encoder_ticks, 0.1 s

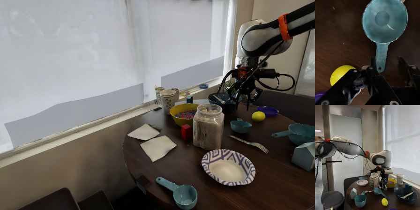R joints 0 3 -14 -111 6 110 50, 540 -110 84, -5 12 -99, 91 42 1, 38. Camera 299 608 420, 68 -62 -39, -69 -71 -9
2050,2083,1887,780,2115,3303,2619,38

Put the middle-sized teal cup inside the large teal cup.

2041,2148,1878,818,2165,3295,2595,38
